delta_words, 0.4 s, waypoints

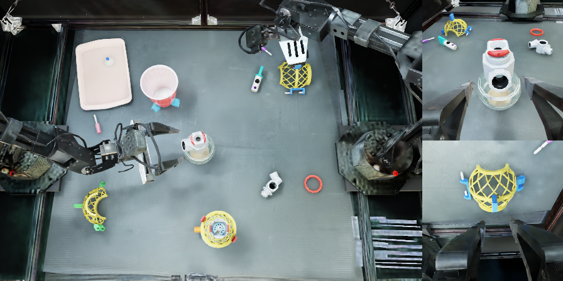R 236 809 465, 26 97 2, -5 -1 100, 28. L -73 816 216, 93 27 25, 26 1 -97, 59. Camera 934, 1 96 27, 100 -1 0

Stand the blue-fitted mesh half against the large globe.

R right 17 down 58 tipaway 0 close 1 L left 2 up 3 near 1 tipaway 0 open 1
